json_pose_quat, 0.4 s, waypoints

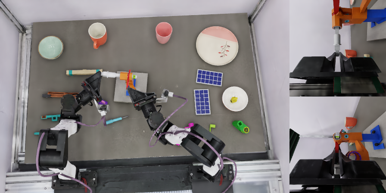R 356 33 176, 94 35 1, 1 0 -100, 13. L 428 164 175, 61 -79 -2, -2 0 -100, 13. Camera -14 -11 1441, 26 -1 -97, -5 -100 0
{"right": {"position": [0.356, 0.033, 0.176], "rotation": [0.583, -0.581, 0.399, -0.404], "gripper": 0.013}, "left": {"position": [0.428, 0.164, 0.175], "rotation": [0.222, -0.237, 0.672, -0.666], "gripper": 0.013}}

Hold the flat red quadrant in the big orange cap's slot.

{"right": {"position": [0.358, 0.031, 0.176], "rotation": [0.582, -0.581, 0.401, -0.405], "gripper": 0.000}, "left": {"position": [0.427, 0.152, 0.175], "gripper": 0.000}}
